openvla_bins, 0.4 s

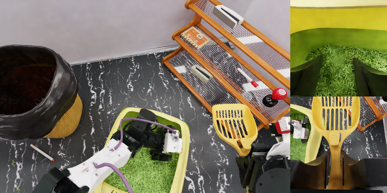R 232 143 424, -1 -38 92, 100 -1 0, 24. L 100 190 701, 87 30 39, -16 92 -36, 65. Camera 743, -1 -45 -89

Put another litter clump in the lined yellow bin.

128 128 128 128 128 128 0 128 128 128 128 128 128 181
